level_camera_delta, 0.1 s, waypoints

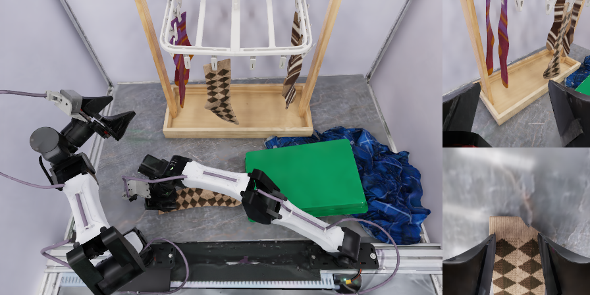R -248 940 349, -50 85 -15, -25 2 97, 49. L -302 585 488, 62 -13 78, 78 -3 -62, 84. Camera 960, -4 86 51, 100 5 0

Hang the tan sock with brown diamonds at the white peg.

R499495501501500501499 L500500501500499499500
